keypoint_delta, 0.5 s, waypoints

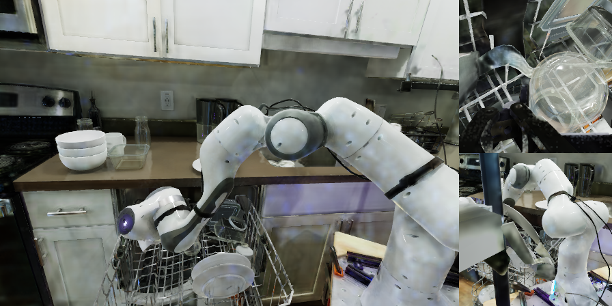R -128 586 723, 35 63 70, 93 -15 -34, 63. Camera 390, 2 33 94, 100 -6 0

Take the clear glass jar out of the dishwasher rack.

R489440500540494487464506513
